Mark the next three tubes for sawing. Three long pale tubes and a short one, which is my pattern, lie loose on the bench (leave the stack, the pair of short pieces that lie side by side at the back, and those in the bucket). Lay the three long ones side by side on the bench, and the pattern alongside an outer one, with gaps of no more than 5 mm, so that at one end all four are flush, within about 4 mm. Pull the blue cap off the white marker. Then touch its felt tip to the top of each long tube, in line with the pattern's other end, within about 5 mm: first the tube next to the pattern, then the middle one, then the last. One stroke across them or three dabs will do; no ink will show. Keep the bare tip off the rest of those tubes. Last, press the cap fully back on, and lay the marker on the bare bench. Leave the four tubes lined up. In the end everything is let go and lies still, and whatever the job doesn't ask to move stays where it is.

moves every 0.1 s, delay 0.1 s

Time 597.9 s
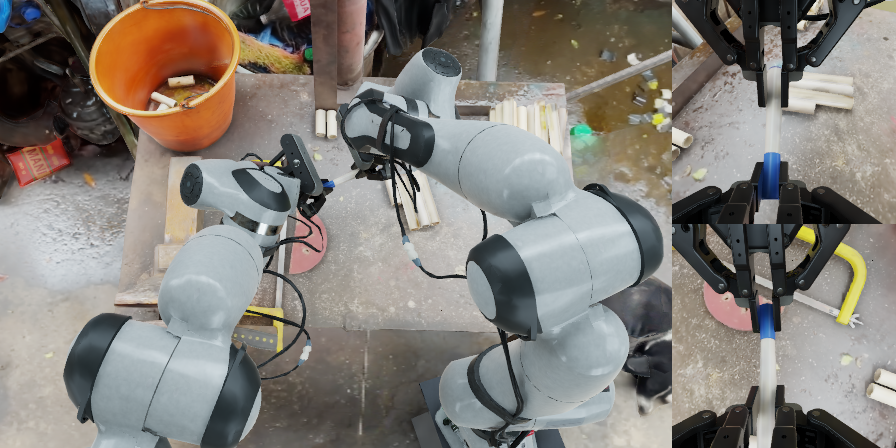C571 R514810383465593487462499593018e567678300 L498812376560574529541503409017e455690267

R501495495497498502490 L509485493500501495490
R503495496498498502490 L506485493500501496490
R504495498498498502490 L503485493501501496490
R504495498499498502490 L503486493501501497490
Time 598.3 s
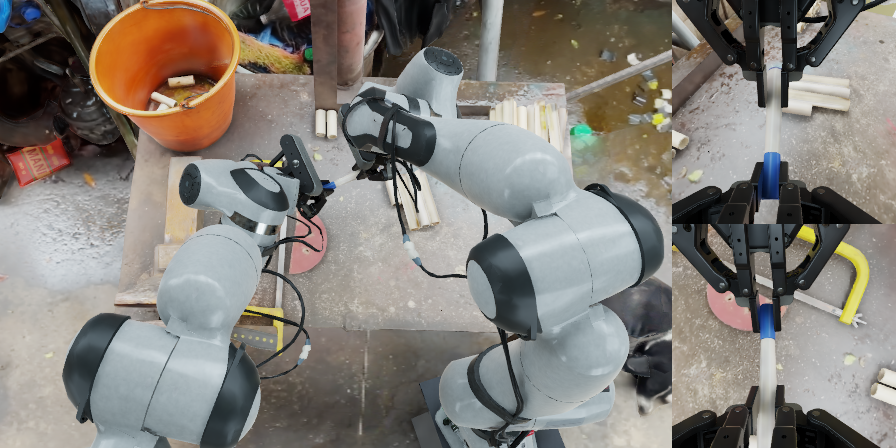C571 R515810383465593486462500593018e567678300 L499812376562574528540501409017e455690267

R504496499499498502490 L503486493501501497490
R504496499499498502490 L503487494
R504496499499498502490 L503487494
R504496499500498502490 L503487494
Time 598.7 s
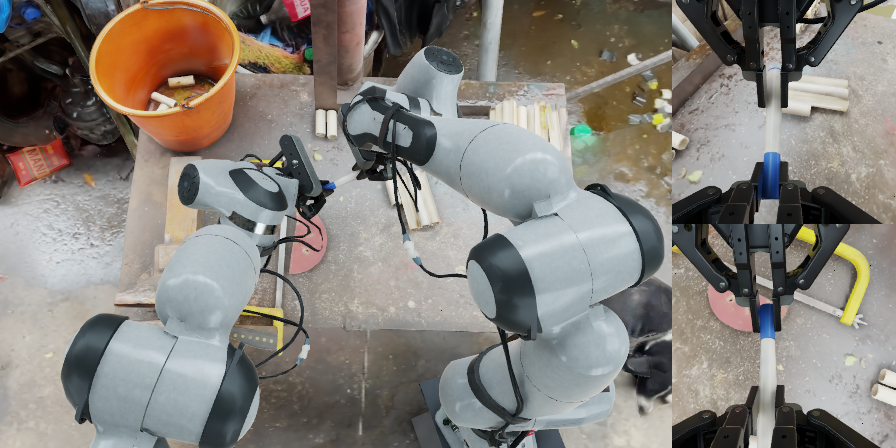C571 R515810382465592485463500593018e567678300 L499812376562573528540501408017e454689267

R504497499500498502490 L503487494
R504497500 L503488495
R504498500 L503489496
R504499501 L503491497
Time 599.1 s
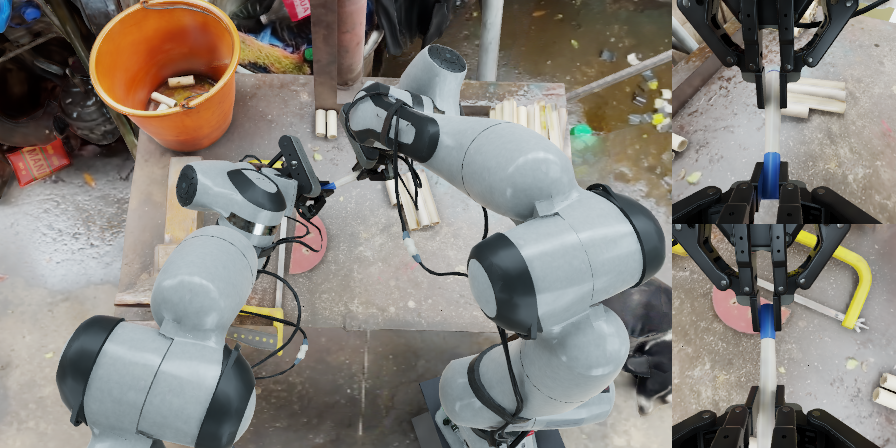C571 R515809382463592484461501592018e567678300 L499811375563572528540501408017e453689266

R504500501 L503494498
R503500502 L502497498
R503500502 L502500498
R503500502 L501502498
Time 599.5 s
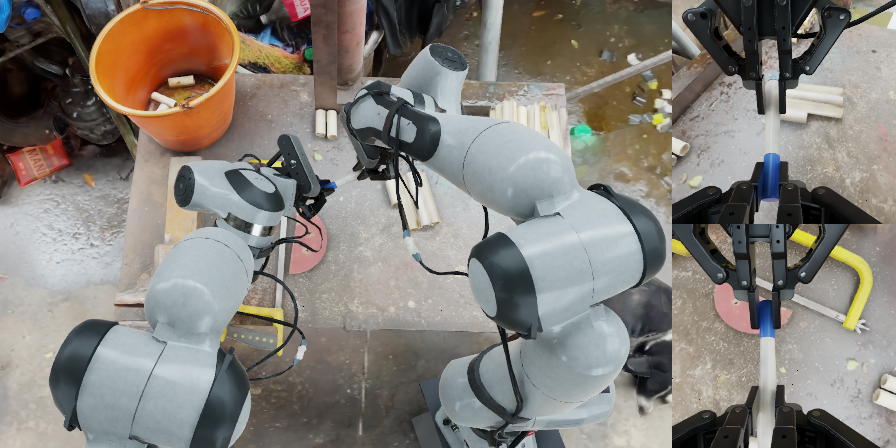C571 R515809382463591483460501592018e567678300 L499808375564571529540501408017e452687265

R503500502 L501502499
R503500502 L501502499
R502500502 L501502499
R502500502 L501502499
R502500502 L501502499
R502500502 L501502499
R502500502 L501502499
R502500502 L500502499
R502500502 L500502499500500500526
R502500502 L500502499500500500526
R502500502 L500502499500500500526
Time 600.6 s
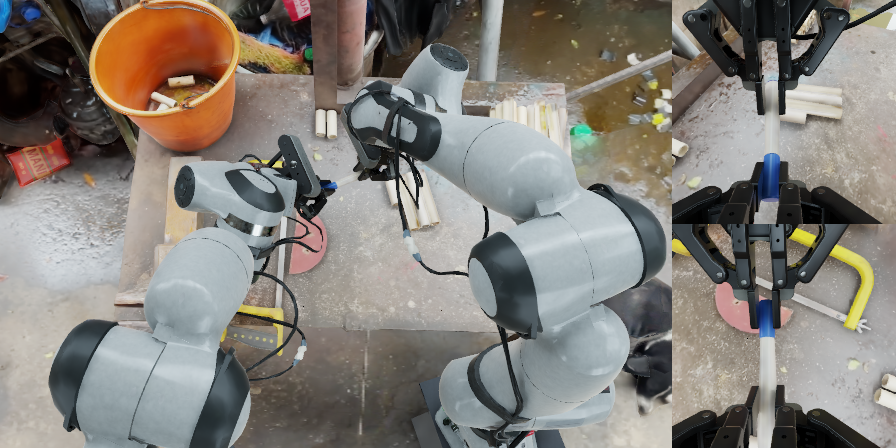C571 R515809382463591483460501592018e567678300 L500808374565571528539501408025e452687265

R501500502 L496502502500499501517
L482493501
L471483498
L463474494
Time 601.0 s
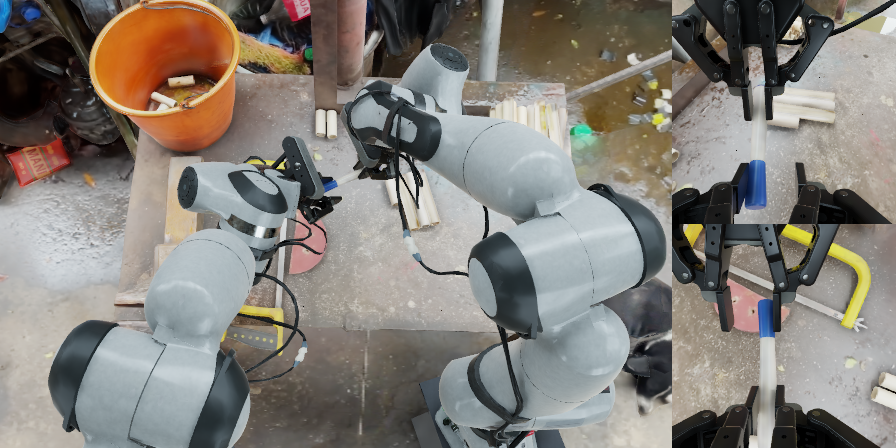C571 R515809383463592484460500592018e567678300 L502807373565570528539500408042e451686264

R501500497 L458468490
R498513504499499500490 L458467489
R496525511 L461468488
R494531515 L467475491498498502500
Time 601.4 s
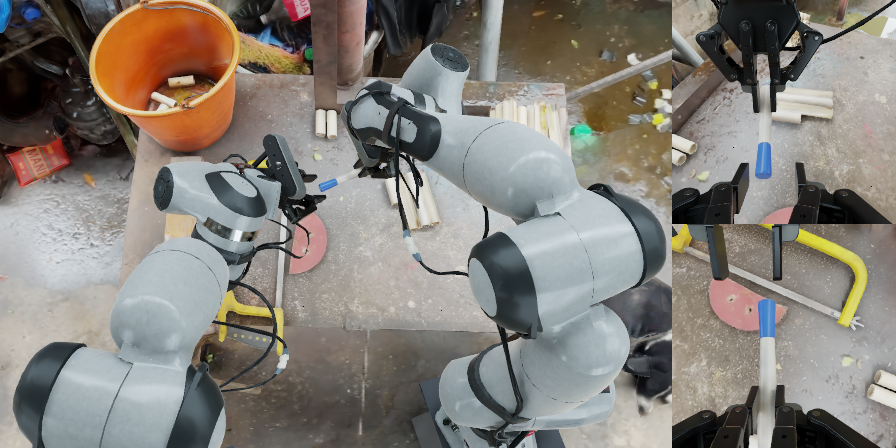C571 R515810384463592486461499592018e567679302 L492797370565570529538502408042e444681257

R492540521498497500490 L469478492498498502500
R489545526498496501490 L469479493498498502500
R490542527498495501490 L471482495497498502500
R492545526499494501490 L471482496498498502500
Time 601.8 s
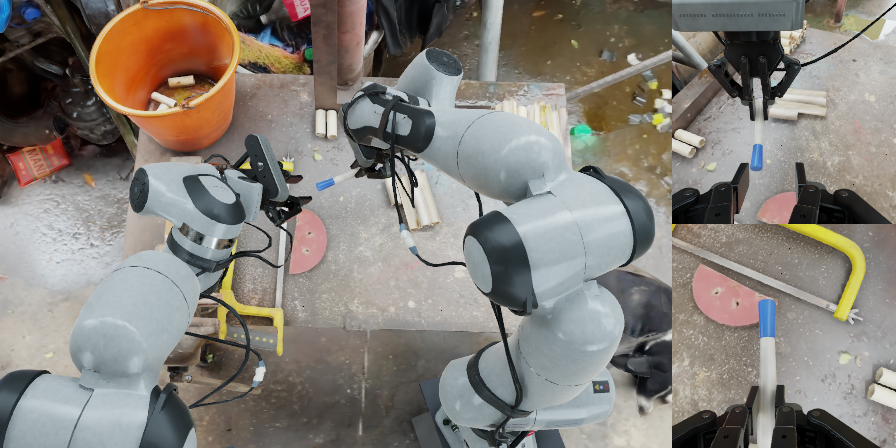C571 R513818387462591485462499593018e567682308 L487791366566570529538502407042e439678251

R494547525499494500490 L472482497498497502500
R497545520499494499490 L476487499498497502500
R498542514499495499490 L480490501498497502500
R500535510500495499490 L483495503498497502500
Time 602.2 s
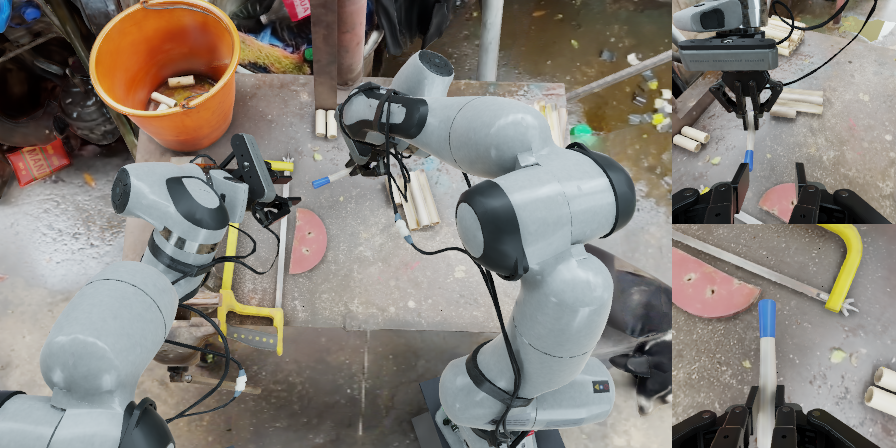C571 R511829392461591484461500592018e567689319 L483786364566570529538502408042e435676247

R501529507500495499490 L485499505498498502500
R502522505501495498490 L486500506498498503500
R502517505501495498490 L486501507498498503500
R502513504501495498490 L486501507498497503500
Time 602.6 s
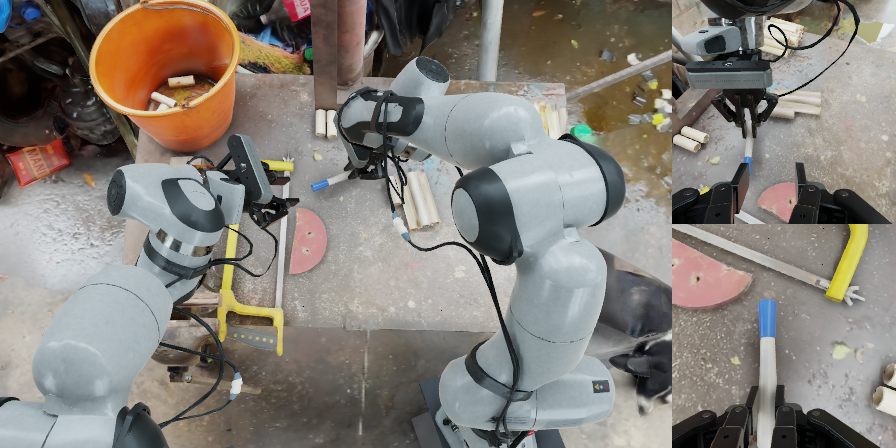C571 R511836394461590484461500592018e566693325 L482785363566569528538502407042e434675246

R503511504500495498490 L486500507498497503500
R503510504500495498490 L488500507498497502500
R504510504500495498490 L493498507
R504510503500495498518 L497498506
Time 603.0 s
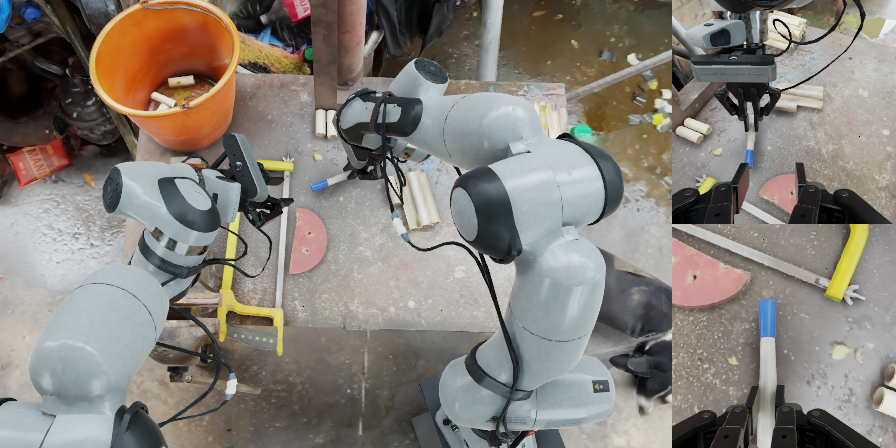C571 R510836394461591484461500592018e566694325 L479786364564571528539501408042e433675246

R504510503500495498518 L501498505
R503509502500496499518 L502500503
R501506502500497500509 L501501502
R501491500 L501502501
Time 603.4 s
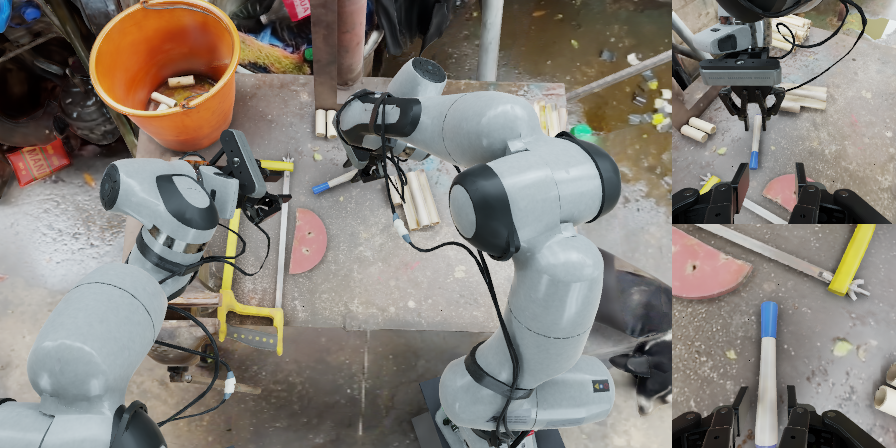C571 R511839395462591483458500591035e566695326 L479785365564571529540501408042e433675246

R500475500 L501502501
R500459498 L501502501
R502448497 L501502501
R504443494 L501502501
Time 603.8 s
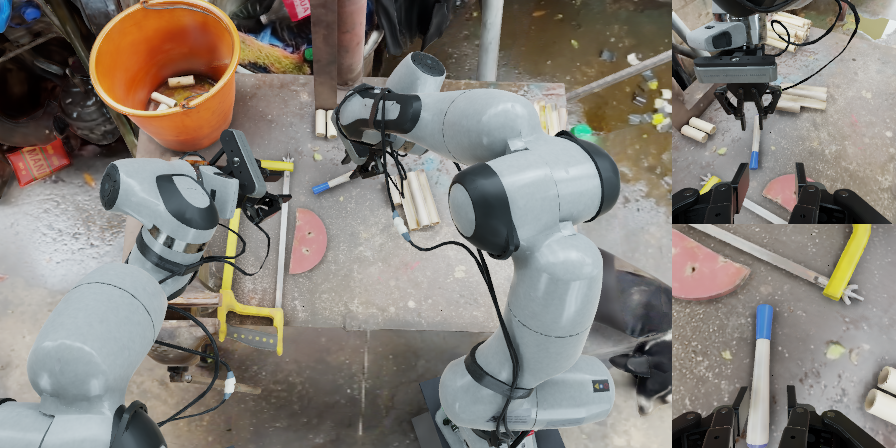C571 R510834397462591482456499590035e566694325 L479785365564571529540501408042e433675246

R506453492 L501502501
R507459490499502498500 L501502501
R507466489499503498500 L501502501
R508471488498503498500 L501502501
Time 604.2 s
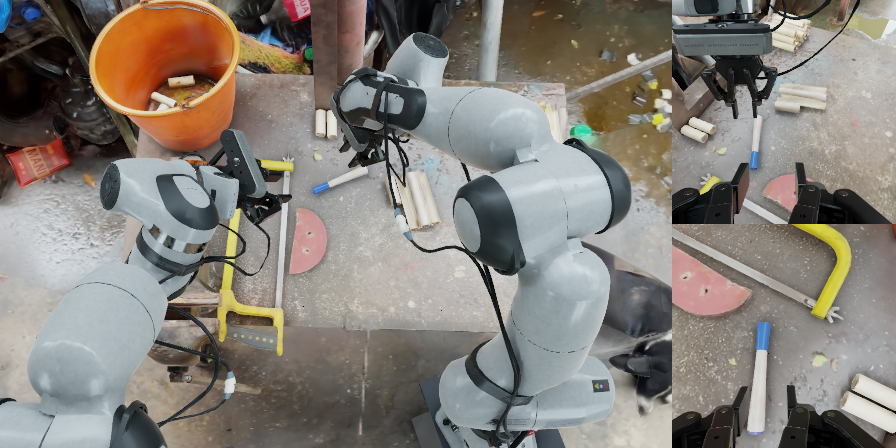C571 R509823397462591482455498589035e566690320 L479785365564571529540501408042e433675246

R508474489499503498500 L500502501
R508476489499503498500 L500502501
R507477489499503498500
R507479489499503499500
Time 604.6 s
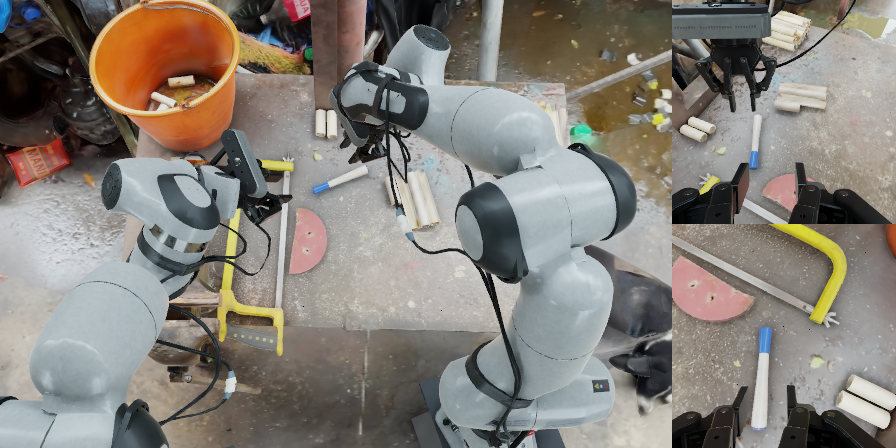C571 R509818397462591482455499589035e567688318 L479785365564571528540501408042e433676246

R507479489499503499500
R507480489499503499500
R507480489499503499500
R506483489499503499500
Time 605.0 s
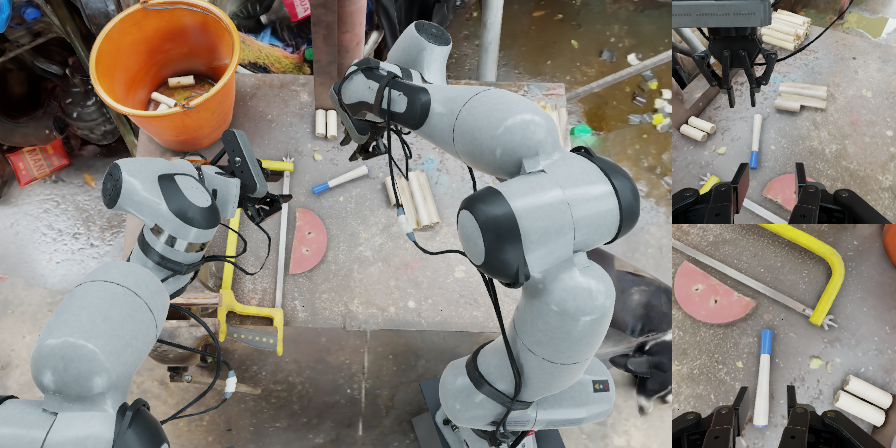C571 R510815397462591482455499589035e567686316 L479786365564572528540501408042e434676246

R506486489499503499500
R506488489499503499500
R506490489499503499500
R506490489499503499500
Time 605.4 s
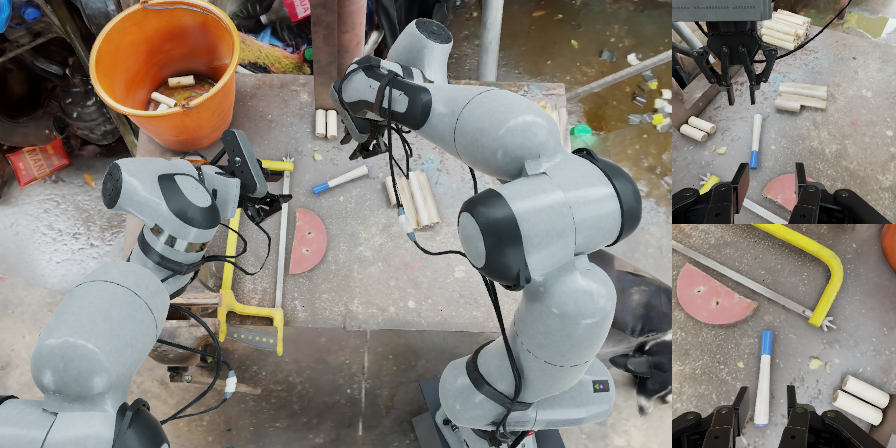C571 R510814397462591482455498589035e567686315 L479786365564572528540501408042e434676246

R506490489499503499500
R506490490499503499500
R504492491
R501495494
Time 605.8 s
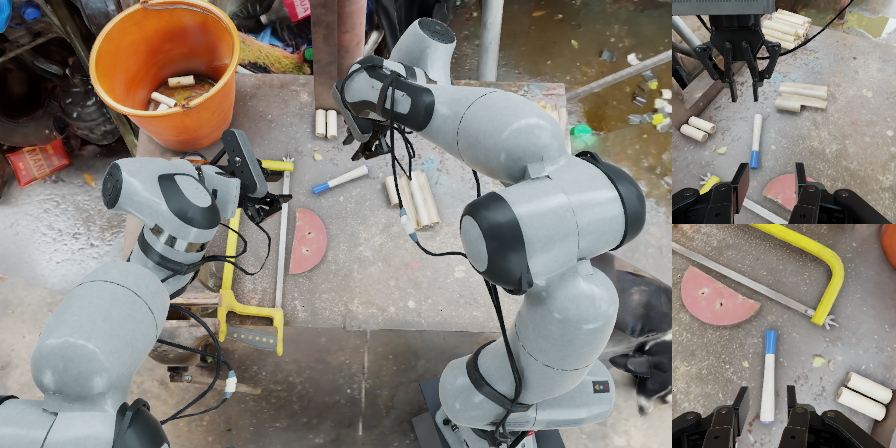C571 R511812395462591482457500590035e567685313 L479786365564572528540501408042e434676246

R499499497
R498502500
R498503502
R499503504
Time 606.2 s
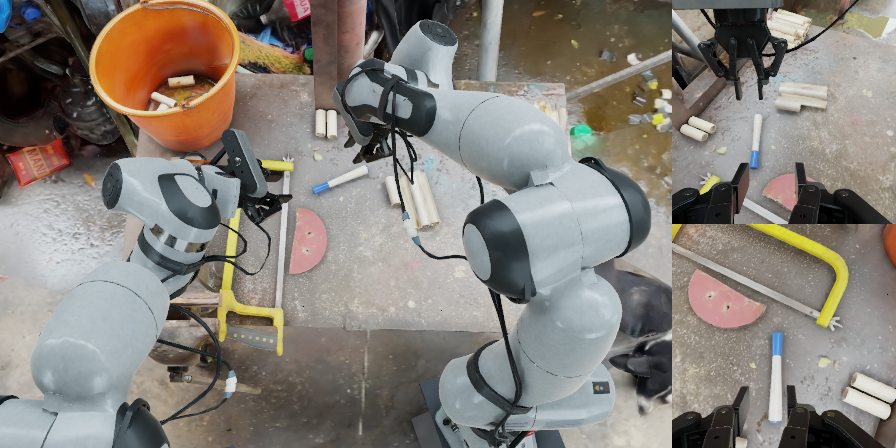C571 R512811394463591482457500590035e568683311 L479786365564572528540501408042e434676246

R499503504
R499502504
R498502504
R498502504
R498502504
R498502504
R498502504
R498502503
R498502503
R498501502
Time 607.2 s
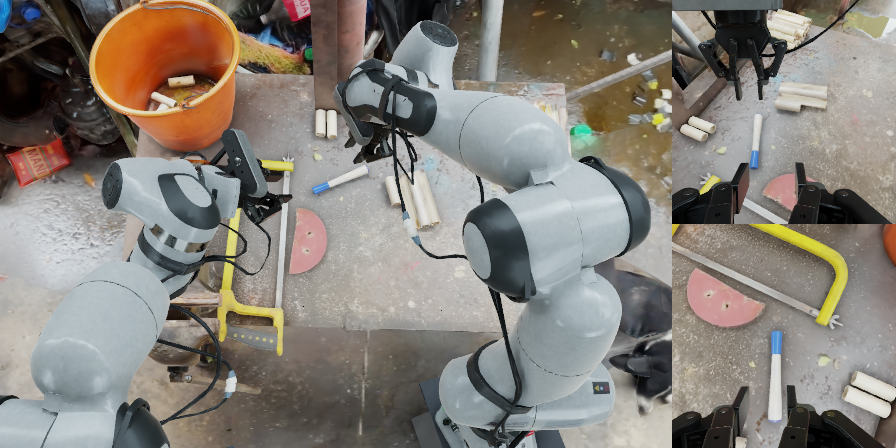C571 R512811394463591482458500591035e568684311 L479786365564572528540501408042e434676246

R498500502
hold
hold
hold
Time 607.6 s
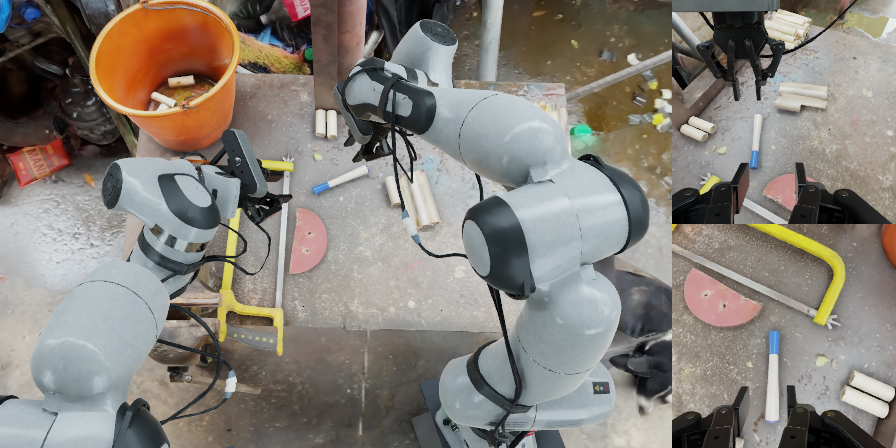C571 R511812395462591483458500591035e568684312 L479786365564572528540501408042e434676246

hold
hold
hold
hold
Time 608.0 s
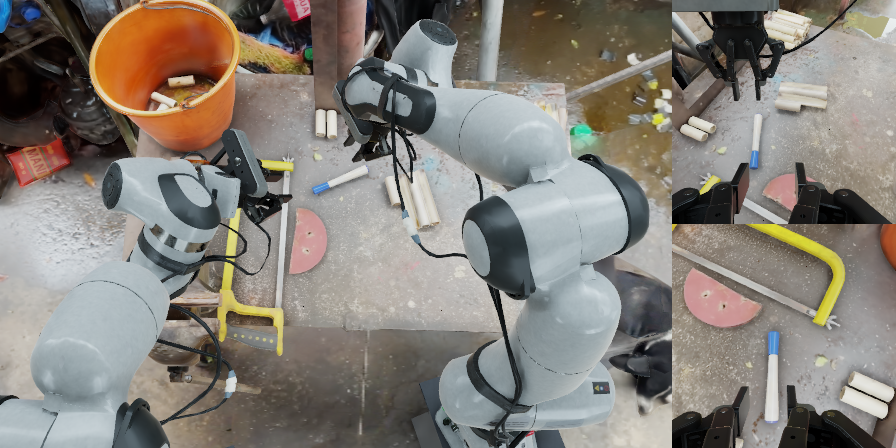C571 R511811395462591483458500591035e568684312 L479786365564572528540501408042e434676246

done
